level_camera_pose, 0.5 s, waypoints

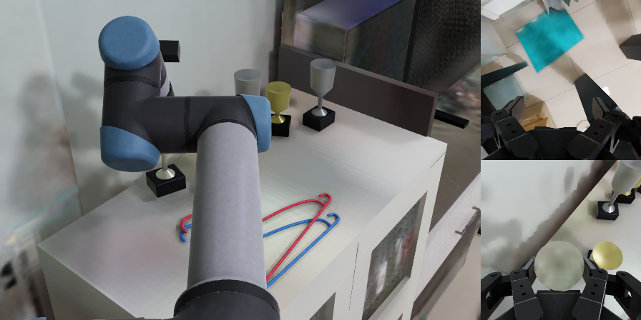R -139 550 914, 3 80 61, 100 0 -5, 52. L -515 715 -47, 1 100 1, 91 -1 41, 85. Camera 724, 0 57 82, 100 0 0
R465638478503580561600500495052 L371679238501600501591499541085

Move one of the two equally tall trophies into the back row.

R468638486499580560600500502035
